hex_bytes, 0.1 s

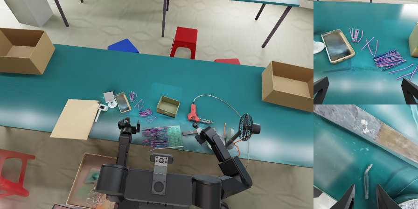R 336 1226 454, -6 99 10, 81 -1 59, 29. L -150 1153 558, 11 37 92, 99 -2 -11, 99. Camera 1269, 2 86 52, 100 -2 0

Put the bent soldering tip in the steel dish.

8008008007FD7FC814B7C80080080080080080002A
